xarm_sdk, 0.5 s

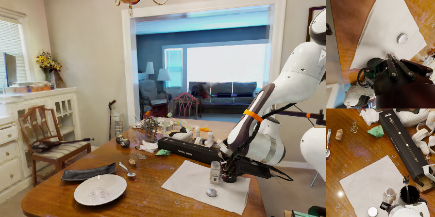R 339 -275 53, 43 -13 -89, 80 51 32, 2. Camera 225 542 535, 45 -87 -20, -89 -46 -1
arm.set_servo_cartesian([338.8, -274.5, 52.9, 160.5, 19.2, 115.6])
arm.set_gripper_position(15)

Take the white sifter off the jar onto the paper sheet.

arm.set_servo_cartesian([339.5, -237.3, 82.1, 174.1, 10.5, 118.2])
arm.set_gripper_position(0)
